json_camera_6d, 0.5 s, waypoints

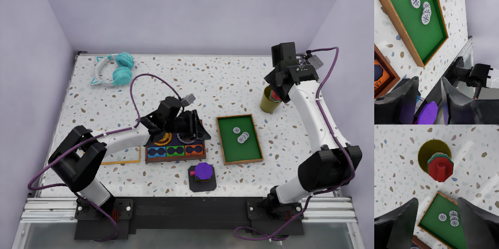R 327 -128 897, 43 -11 89, 60 78 -19, 60. L 65 43 927, 83 5 56, 56 -16 -81, 31. Camera 964, 1 -48 -88
{"right": {"position": [0.327, -0.128, 0.897], "rotation": [0.675, -0.615, -0.407, 0.597, 0.780, -0.190], "gripper": 0.060}, "left": {"position": [0.065, 0.043, 0.927], "rotation": [-0.046, -0.987, 0.157, 0.558, -0.156, -0.815], "gripper": 0.031}}

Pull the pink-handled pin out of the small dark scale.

{"right": {"position": [0.328, -0.128, 0.894], "rotation": [0.675, -0.610, -0.415, 0.595, 0.782, -0.183], "gripper": 0.060}, "left": {"position": [0.017, 0.103, 0.894], "rotation": [0.335, -0.838, -0.431, 0.368, 0.537, -0.759], "gripper": 0.030}}
